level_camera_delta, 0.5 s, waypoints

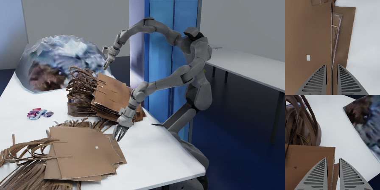R -350 559 2281, -49 81 33, -7 -41 91, 33. L -177 854 1476, -44 88 -15, 78 46 41, 30. Camera 920, 0 34 94, 100 0 0

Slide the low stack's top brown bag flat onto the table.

R500500500500500500502 L468542499500501500499
